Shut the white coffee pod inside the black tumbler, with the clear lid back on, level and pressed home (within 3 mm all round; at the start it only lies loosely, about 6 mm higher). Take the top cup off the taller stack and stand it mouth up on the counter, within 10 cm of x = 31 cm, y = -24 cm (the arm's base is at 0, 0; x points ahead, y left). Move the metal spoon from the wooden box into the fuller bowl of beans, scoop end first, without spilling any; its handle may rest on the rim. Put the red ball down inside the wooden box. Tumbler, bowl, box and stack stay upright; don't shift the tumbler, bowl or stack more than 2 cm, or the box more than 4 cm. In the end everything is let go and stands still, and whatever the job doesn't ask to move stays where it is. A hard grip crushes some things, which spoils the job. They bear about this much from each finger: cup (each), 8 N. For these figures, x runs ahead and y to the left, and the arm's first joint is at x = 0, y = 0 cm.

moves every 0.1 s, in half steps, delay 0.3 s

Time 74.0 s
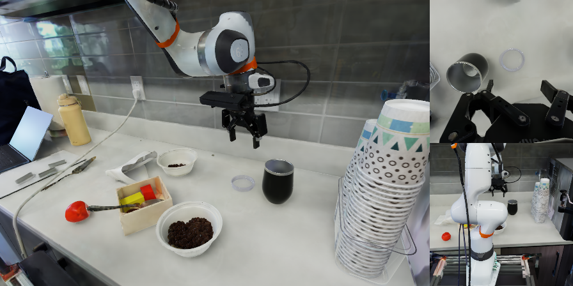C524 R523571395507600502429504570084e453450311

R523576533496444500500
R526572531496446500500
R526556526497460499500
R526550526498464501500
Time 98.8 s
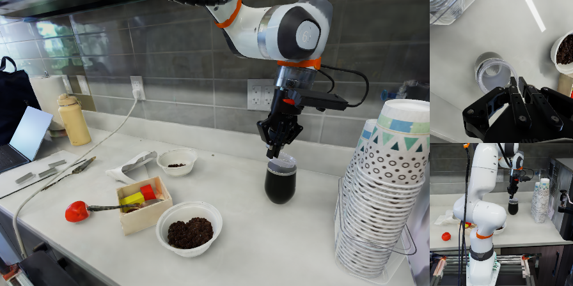C524 R539566372479597492409478464008e467455307

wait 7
R503506501503500493492
R504510502506500487492
R504516502512500474492
R500520500517500463492
R491514494514500470492
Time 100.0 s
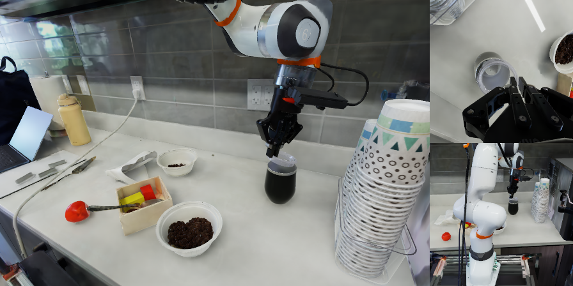C524 R539566372479598493409478464008e466455306

R485510488513502468492
R486506490514502465492
R489510490512502471492
R485512488508502479492
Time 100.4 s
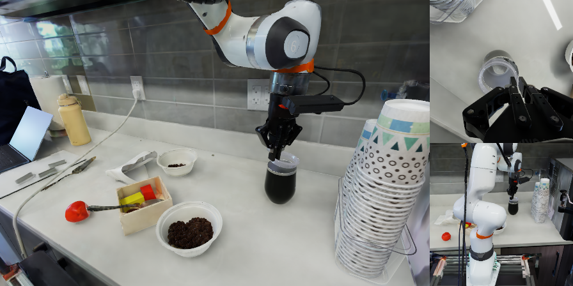C524 R541569374491600499408491463008e463452305

R488512489505502485492
R492506491502502489492
R496500493502502492492
R497496495503502493492
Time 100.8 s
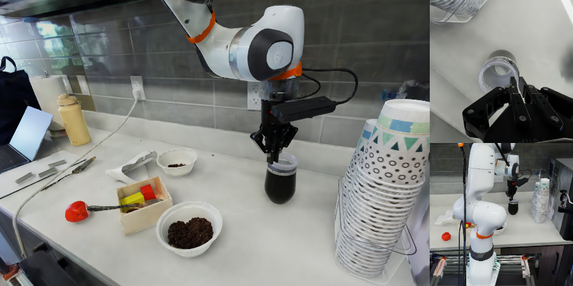C524 R540572373502600504407503463008e459450302

R498494497503502493492
R498494497503502493492
R497496495503502493492
R497496495501502494492
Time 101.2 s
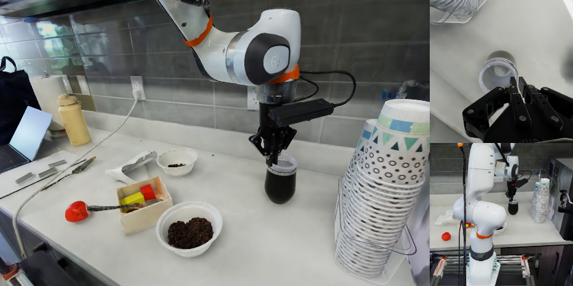C524 R539573373503600505407504463008e459449302

R497498495
R500498496
hold
hold
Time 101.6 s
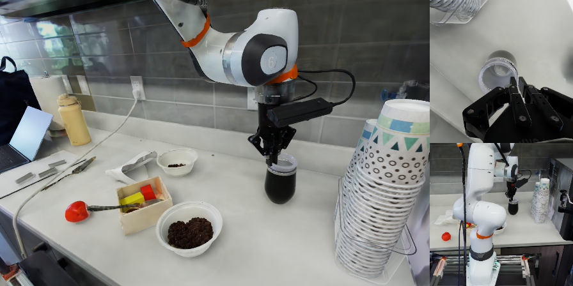C524 R539572373505600506407507464008e458449302

hold
hold
hold
hold
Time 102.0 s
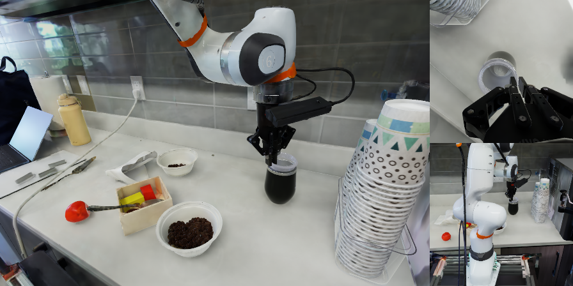C524 R539572372506600506407508464008e457448301

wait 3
R502508503
R502512503
R502518503
R503522505
R504524502
R504522502
R504518502
R504512502
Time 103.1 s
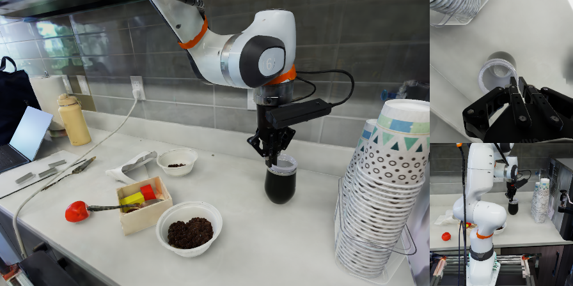C524 R539573372506600506407508464008e457449302

R503508501500500500514
R503506501500500500513
R503506501500500500513
R501506502
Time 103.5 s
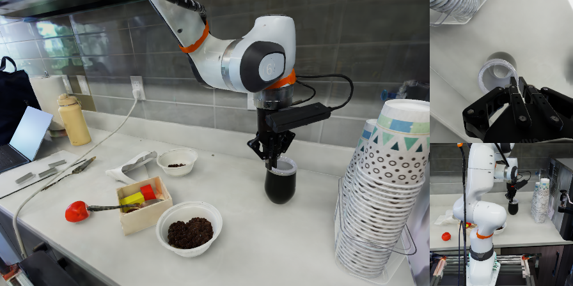C524 R539575372506600506407507464008e458449302

R501504502
hold
hold
hold
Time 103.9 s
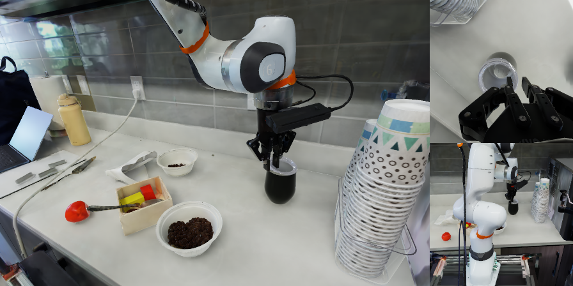C524 R539575372506600506407508464021e459449302

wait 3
R501484502
R501468502
R513468506498500504521
R520470506494500506521
R522478505492500510518
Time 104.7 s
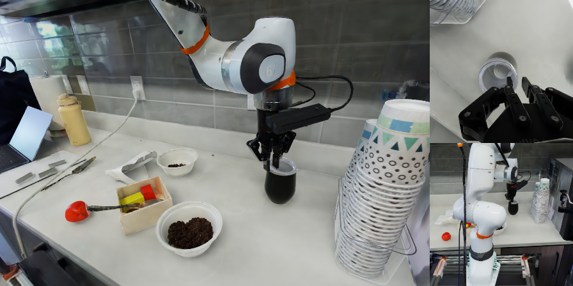C524 R540575373506600506407508464021e459449303

R522490505492500510531
R520500506492500510523
R518506505492498510522
R518508505492498510513
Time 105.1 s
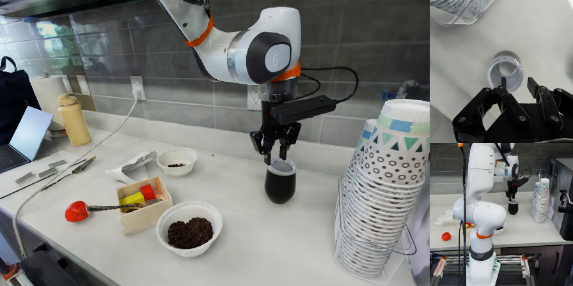C524 R543571374506600505407507464042e459450303

R516506507492498510500
R516504507492498510500
R511502502494498509500
R506500501495498508500
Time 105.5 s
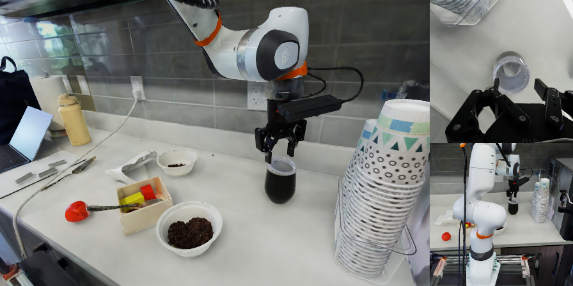C524 R546572375503600503407504464065e462452305

R501500497496498505500
R497498495496498505500
R494496494496498505500
R494496494496498505500
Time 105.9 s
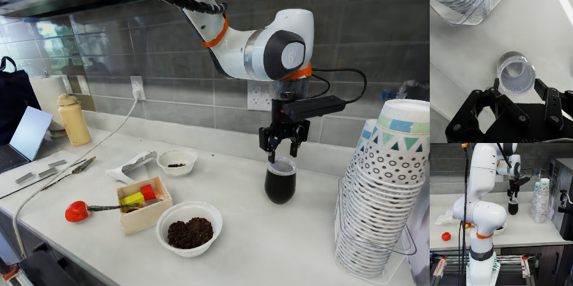C524 R548573377502600501407502464065e465454307

R496496498
hold
hold
hold
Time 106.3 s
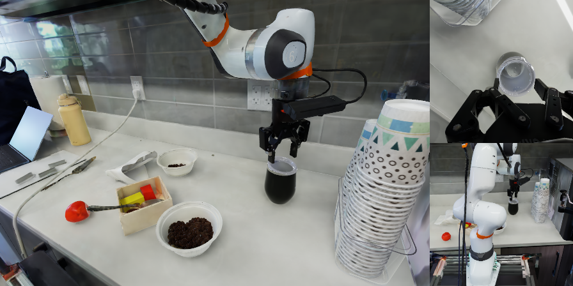C524 R548572376501600500407501464065e465454307

hold
hold
hold
hold
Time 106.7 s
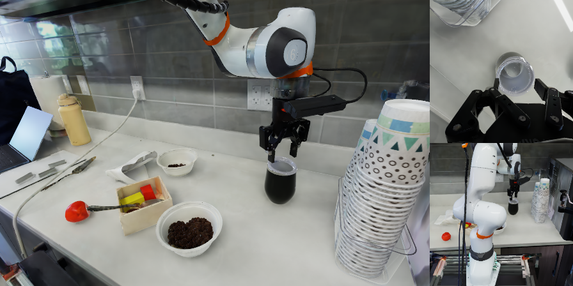C524 R547572376500600499407500464065e465454307

hold
R499500498500508500500
R499502498500518500500
R499504498500532500500
R499506498502544499500
R498508501503552501500
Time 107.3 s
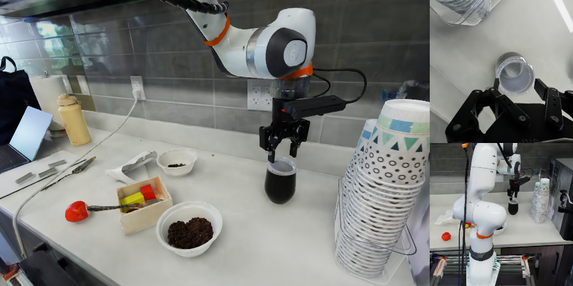C524 R547572376500600499407500464065e465454307

R497510502503554501500
R496512505503548501500
R494514506503540501500
R495518508504530500500
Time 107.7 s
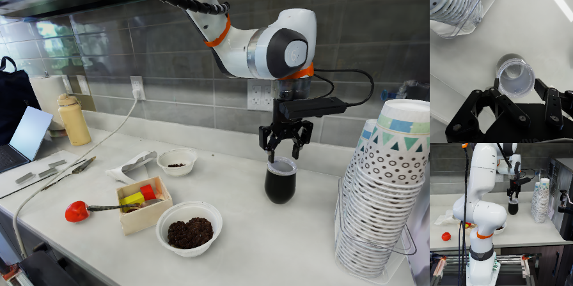C524 R548573375500600499402500480065e465454307

R495520508504520500500
R496522509504514500500
R498524508506512498500
R499524510506510498500
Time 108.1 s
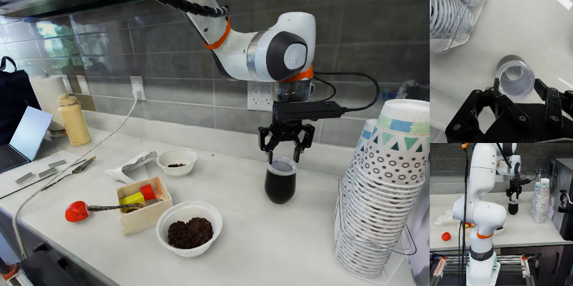C524 R548574375500600498400499495065e465455308

R499526510506510498500
R499526510506510498500
R499524510506510498500
R498524508506510498500
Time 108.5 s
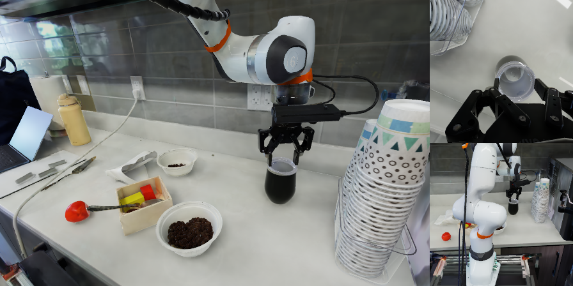C524 R547576375499600497400499497065e466455309

R498524508506510498500
R498524508506510498500
R498522508506510498500
R496522505504508500500
R494522502
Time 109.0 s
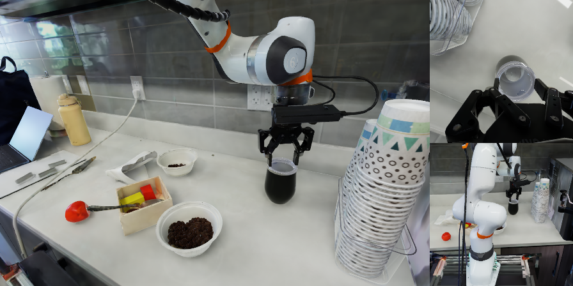C524 R548576375500600498400499497065e466455309

R496516500
R494516502
R496516500
R496516500
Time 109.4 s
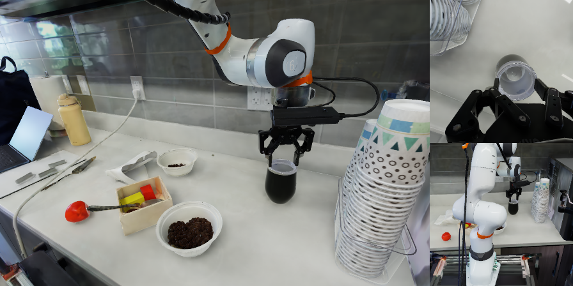C524 R548577376500600499400500500065e466456309

R496516500
R496516500
R496516500
R496516500
R496516500
R496516500
R493498500
R493480500
R465470494497510499500
R439458486493516500500
R435456484493514500500
R418452476491516501469
R410448462488518500469
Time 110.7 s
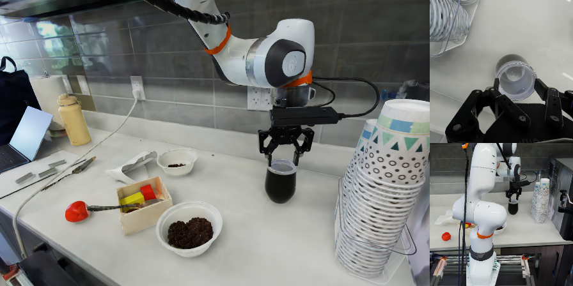C524 R547577376500600499400500503065e465455309

R400448454486520500472
R420452456487514499482
R416454454487514499492
R414456450487516499500
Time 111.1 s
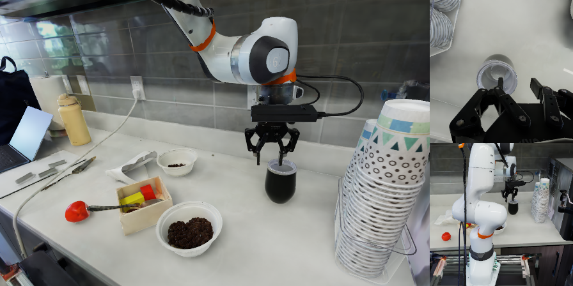C524 R537575377499600497401499512047e461452308

R403458448485518498500
R423460454486514497500
R420462456486514497500
R415464455487516499500
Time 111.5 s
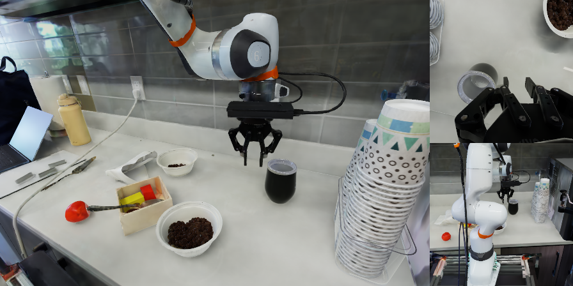C524 R527573374497600494402499519034e455449305

R404466452487518499500
R424466458489512498500
R420466456489512498500
R416466454489514498500
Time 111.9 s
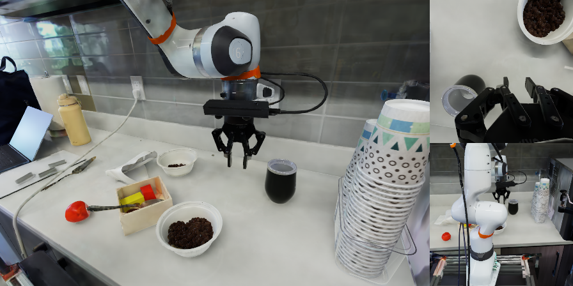C524 R514573371495599489404499529034e449446301

R405470451487516499500
R424470458489512498500
R419472459492512498500
R417474458492514498500
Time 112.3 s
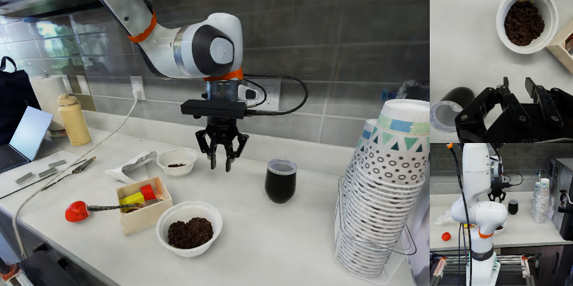C524 R503572368493599486407499537034e444444298

R405478454491518501500
R422476462493514500500
R417478462494514502500
R413482460492516503500
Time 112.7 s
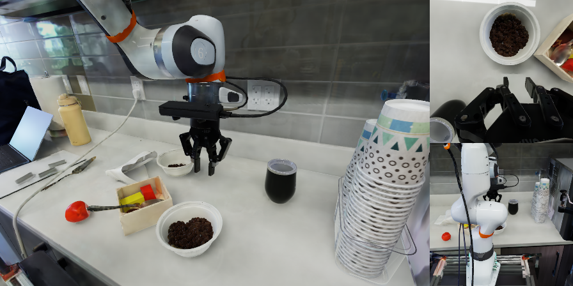C524 R492573365492598482410501543034e439442294

R402486458492518503500
R423484464494514502500
R420484463494514502500
R417486462495514503500
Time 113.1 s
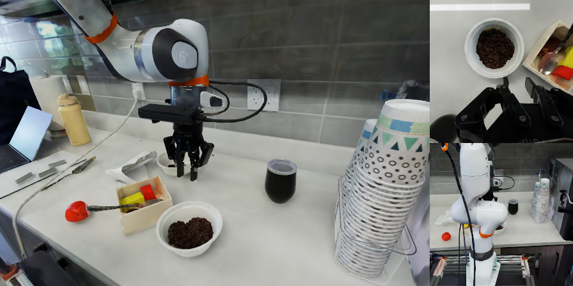C524 R481574361490597480413501549034e435441291

R405490458493516504500
R424486465495512503500
R421484465494512502500
R417482465494514502500
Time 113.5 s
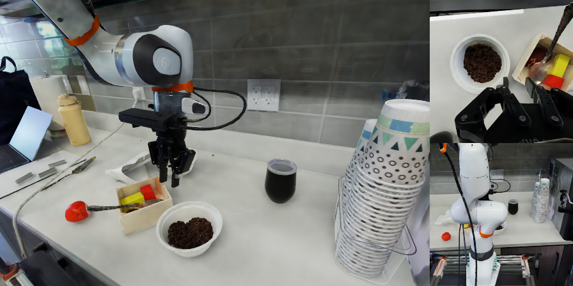C524 R470576358486597479417500556034e432440289

R404484461493516504500
R424480465495512503500
R425478464495510503500
R429476467495510503500
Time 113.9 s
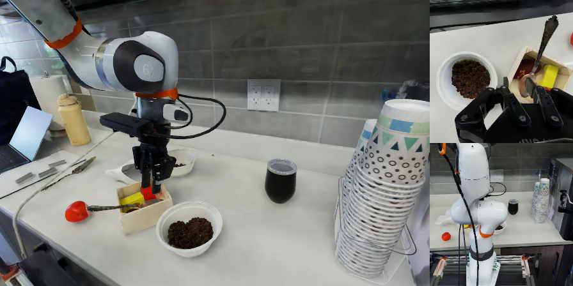C524 R459578356483596477421500561034e429440286

R428476468495510503500
R431478470494510502500
R444478471496508500500
R453478475496506500500
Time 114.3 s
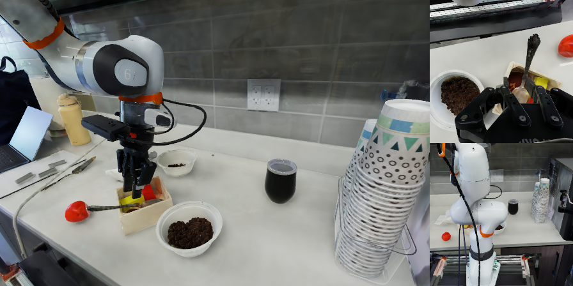C524 R448579353479595476424499565034e426440283

R461480475497506502500
R467480478
R470480479
R471480480497504499500
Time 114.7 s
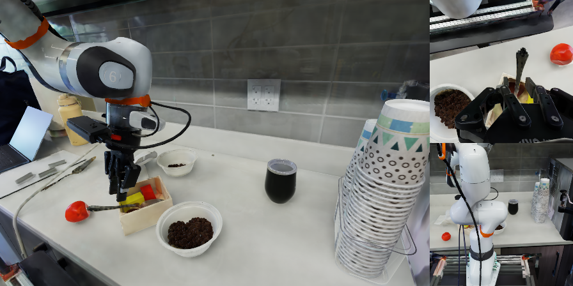C524 R440579351477594476427499568034e424440280

R471482480
R471482480497504499500
R477482482
R483480485
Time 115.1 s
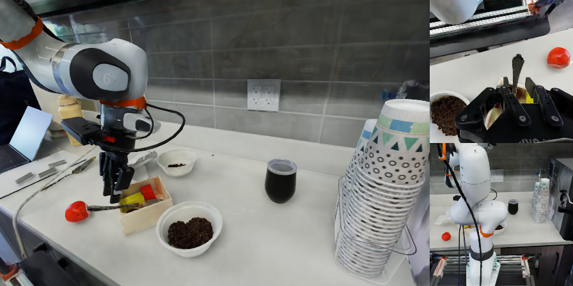C524 R437579350475594476428499569034e423440279

R489480486
R491480486
R491480486
R491480486
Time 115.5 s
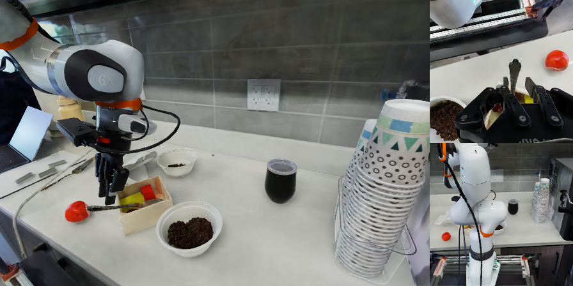C524 R435579350475594475429499570034e423440279

R493480488
R496484490
R501490494
R502496496
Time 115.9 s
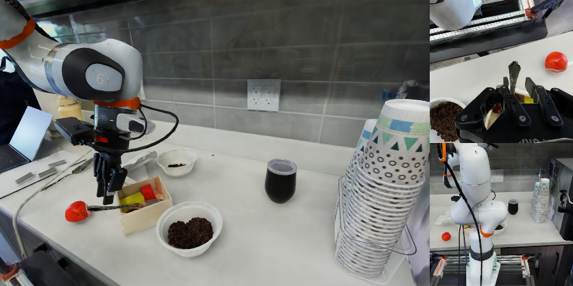C524 R434578349475593475429500570034e422440277

hold
R503504501
R502504503
R500504504
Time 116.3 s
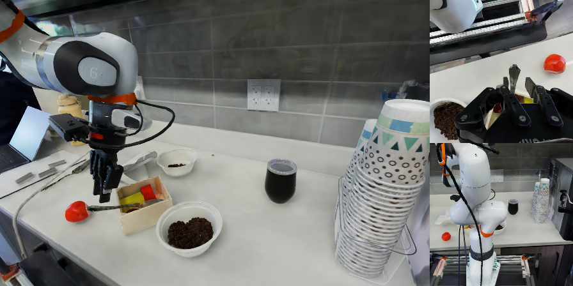C524 R433576348475594475429500570034e420440274

R499504503
R499504503
R499504503
R500504504
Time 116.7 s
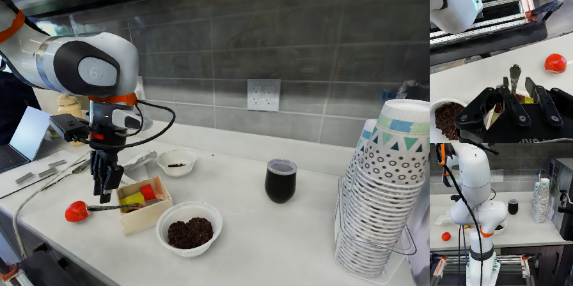C524 R434576347475594475429500571034e420440274

R500502504
R502500506
R502498506
R502498506
R500500504
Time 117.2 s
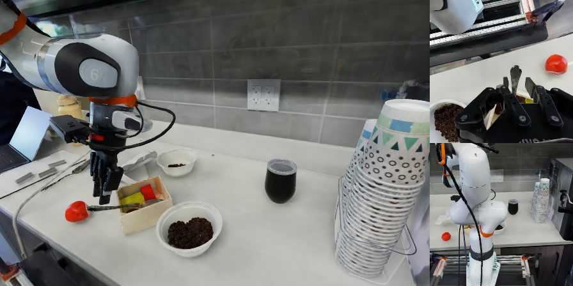C524 R433577347475593475429500571034e420440274

hold
hold
hold
hold
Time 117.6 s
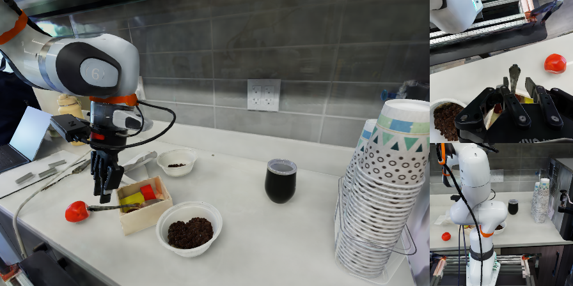C524 R433577348475593475429500571034e421440275

R502516503
R504530507501498502500
R505538508
R504536507
R503534505
R502528503
R502524503
R502522503
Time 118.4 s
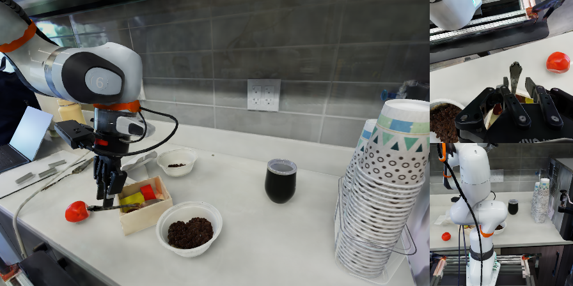C524 R434580349475593475429500570034e422440279

R502522503
R502524503
R501520502
R501514502
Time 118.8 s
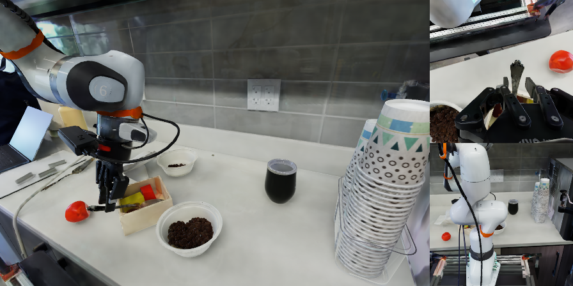C524 R434584349474593474429500570034e424440283

R500508500
R501504502502498499466
R501502502502498499466
R501502502502498499469
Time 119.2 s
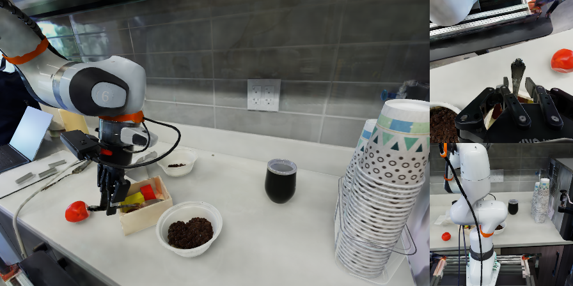C524 R434586349474593474429500570034e426440285

R501502502502498499479
R501502502502498499482
R501502502502500499482
R500502500502500499482
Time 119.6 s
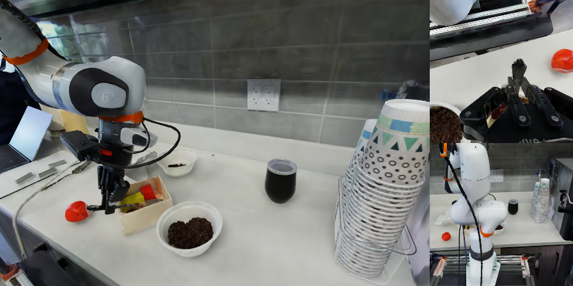C524 R434587349474593474429500570018e426440286

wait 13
R495476492
R488450484
R481420477
R475392468499504498490
R485378469500516496490
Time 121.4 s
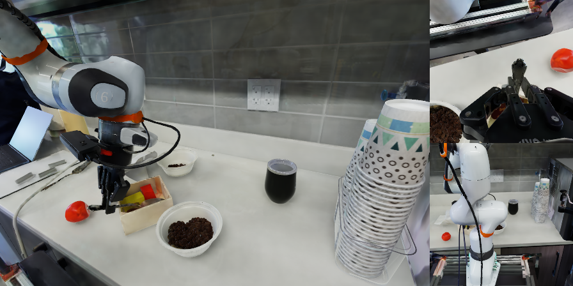C524 R434586349475593475429499570018e425440284

R497374473499530491490
R525396487497544488490
R550420497494552487490
R564450507493556488490
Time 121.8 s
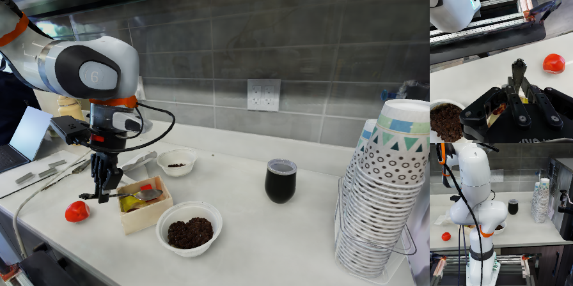C524 R433578348474594476429499571018e420440276

R570472513491558489490
R568486518489558490490
R566496527489558490490
R564506530488556489490
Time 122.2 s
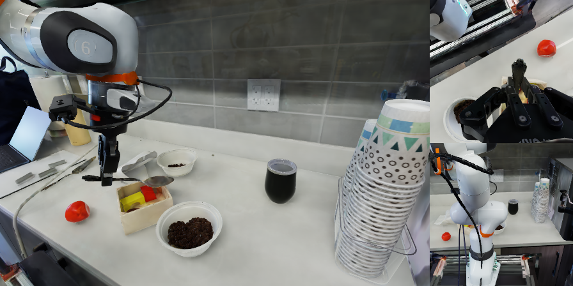C524 R439566350476596485449501586018e414442265

R560512531486556490490
R555516531486556490490
R554518530486556490490
R551518529487556491490
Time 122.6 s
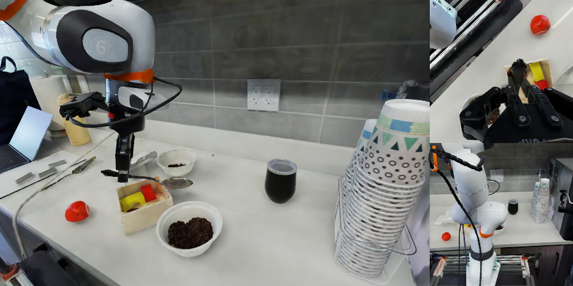C524 R448567353476597490475504597018e414442268

R549518528487556491490
R546518528489556490490
R543518527489556490490
R540518527490556492490
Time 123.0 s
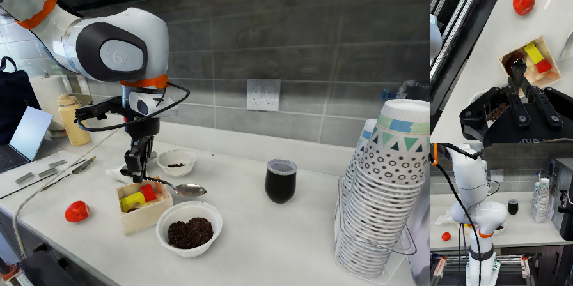C524 R455570357478597495503506600018e418440275

R539516525490558492490
R539516525490558492490
R539514525491558494490
R538514526491556494490
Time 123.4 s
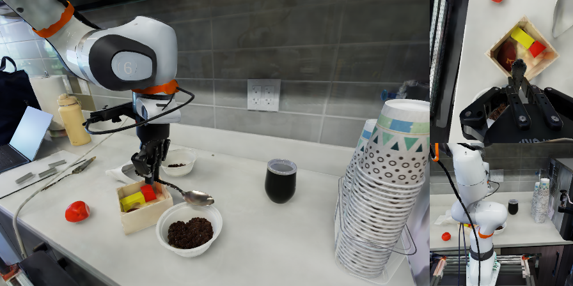C524 R461574360481598498527507596018e420440279

R539514525491556494490
R537514524491556494490
R538516523492556495490
R538516523492556495490
